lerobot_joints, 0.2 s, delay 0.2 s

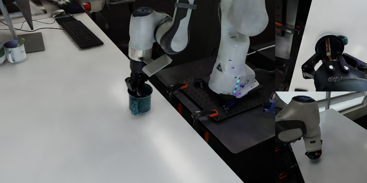R joints -22 7 2 -160 -14 170 60, 370 -123 82, 3 -6 -100, 92 39 0, 34. Camera 770 690 735, -36 -73 -59, -90 44 0
{"j1.pos": -22.2, "j2.pos": 7.3, "j3.pos": 2.1, "j4.pos": -159.7, "j5.pos": -14.3, "j6.pos": 170.0, "j7.pos": 59.9, "grip.pos": 39}

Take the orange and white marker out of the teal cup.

{"j1.pos": -21.8, "j2.pos": 7.3, "j3.pos": 1.9, "j4.pos": -159.7, "j5.pos": -14.3, "j6.pos": 170.0, "j7.pos": 59.9, "grip.pos": 35}
